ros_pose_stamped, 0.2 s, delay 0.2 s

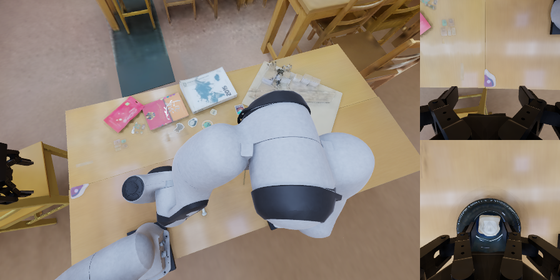R 179 195 41, 0 0 -100, -100 8 0, 38. L 317 497 340, 0 -1 -100, -100 1 0, 85. Camera 89 -1 862, 30 -11 -95, -33 -95 1
right_pose: {position: {x: 0.1789, y: 0.1952, z: 0.0406}, orientation: {x: 0.680, y: -0.733, z: 0.000, w: 0.000}}
right_gripper: {position: 0.0382}
left_pose: {position: {x: 0.3170, y: 0.4972, z: 0.3403}, orientation: {x: 0.704, y: -0.710, z: 0.003, w: 0.003}}
left_gripper: {position: 0.0850}

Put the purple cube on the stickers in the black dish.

right_pose: {position: {x: 0.1843, y: 0.1786, z: 0.0774}, orientation: {x: 0.674, y: -0.739, z: -0.002, w: 0.009}}
right_gripper: {position: 0.0383}
left_pose: {position: {x: 0.3170, y: 0.4970, z: 0.3403}, orientation: {x: 0.704, y: -0.710, z: 0.003, w: 0.003}}
